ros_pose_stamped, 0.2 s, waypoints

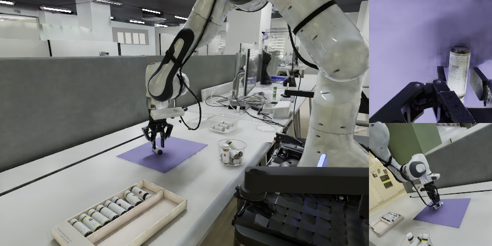R 612 14 35, 0 1 -100, 47 88 1, 36. Camera 20 758 417, 50 -82 -28, -85 -52 0
pose: {position: {x: 0.6122, y: 0.0138, z: 0.0346}, orientation: {x: -0.244, y: -0.970, z: -0.004, w: 0.003}}
gripper: {position: 0.0358}

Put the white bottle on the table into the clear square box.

pose: {position: {x: 0.6191, y: 0.0152, z: 0.0195}, orientation: {x: -0.246, y: -0.969, z: 0.001, w: 0.002}}
gripper: {position: 0.0364}
